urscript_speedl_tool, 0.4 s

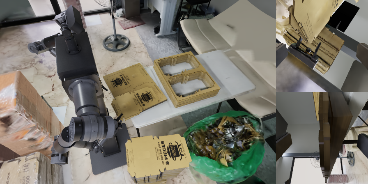R -128 1207 648, 54 0 84, -3 100 2, 80. L -274 1110 816, 82 35 -45, 50 -83 25, 79. Camera 1238, 0 80 60, 100 0 0

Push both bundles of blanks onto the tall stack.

speedl(in_tool([-0.028, -0.003, 0.016, 0.01, -0.14, -0.07]), a=5) # right
rq_move(0) # right
speedl(in_tool([0.000, 0.006, 0.000, -0.01, 0.00, 0.01]), a=5) # left
rq_move(0) # left
